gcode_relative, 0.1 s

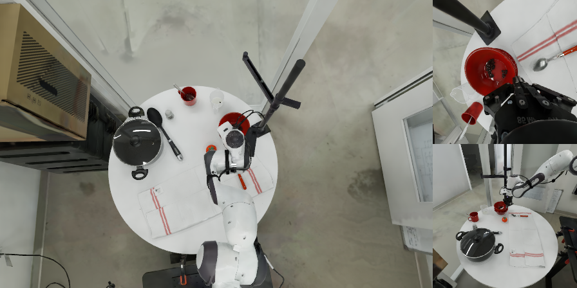R 739 -248 113, 18 -6 -98, -93 31 -19, 2. Camera 470 -126 1424, 20 -3 -98, -16 -99 0

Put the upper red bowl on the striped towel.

G91 G1 X-2.2 Y0.7 Z8.4 A0.0 B0.0 C0.0 S0.3
